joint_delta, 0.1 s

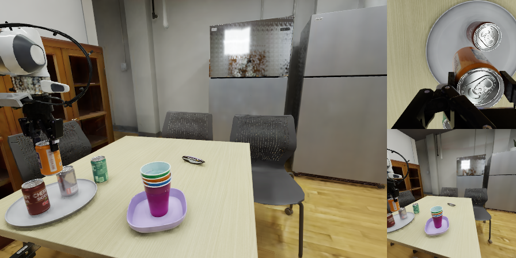R joints 16 9 15 -135 -2 142 30, 437 266 217, -2 1 -100, -1 100 1, 59. Camera 1 -323 420, 94 23 -26, 23 -97 -3

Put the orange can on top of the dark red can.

R539476525481491497576460
